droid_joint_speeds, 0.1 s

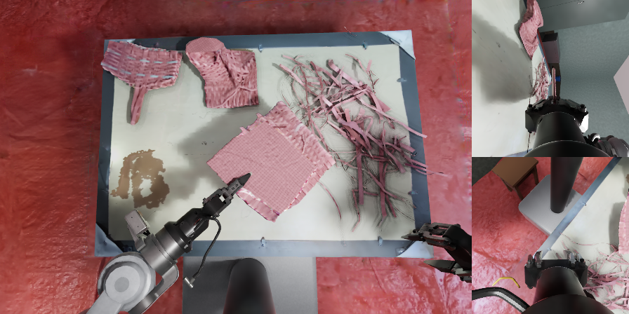R joints -12 -8 -53 124 -9 16 -60, 180 -329 151, -16 20 -97, 76 65 0, 60. L joints 90 -57 -7 -113 -99 15 6, 326 1 149, 64 -73 -23, 14 -19 97, 4. Camera 300 1 698, 12 4 -99, 0 -100 -5

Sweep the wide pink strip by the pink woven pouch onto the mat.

[0.00, 0.00, 0.00, 0.00, 0.00, 0.00, 0.00, 0.31, 0.71, -0.08, -0.16, 0.34, 0.19, -0.61, 1.05, 1.00]
